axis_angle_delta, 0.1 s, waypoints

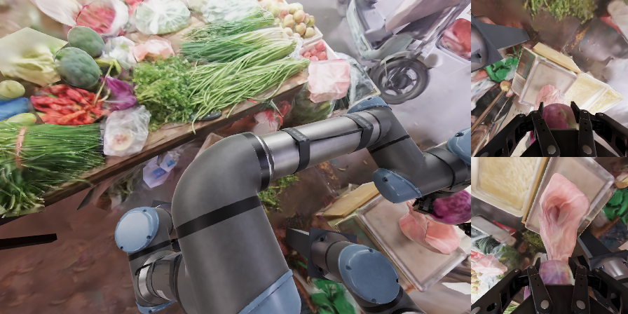R 190 -583 146, 12 35 -93, -94 35 1, 59. L 221 -495 147, -14 -39 -91, 94 -34 0, 58. Camera 89 5 766, 27 11 -96, 16 -98 -6

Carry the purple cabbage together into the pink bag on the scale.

right position: -0.6 -0.5 0.0; rotation: 0.87 -0.48 -0.10 0.3; gripper: 5.8
left position: -0.7 -0.9 0.2; rotation: -0.65 -0.44 0.62 0.6; gripper: 5.8
